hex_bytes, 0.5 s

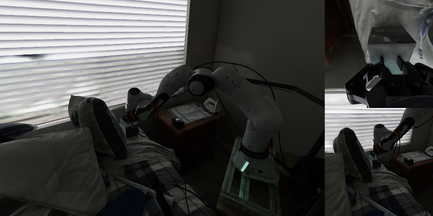R -252 660 991, -24 90 37, -85 -1 -53, 38. Camera 816, 0 48 88, 100 0 0

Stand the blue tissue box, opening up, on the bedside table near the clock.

A427F173A7FB80A7E9911
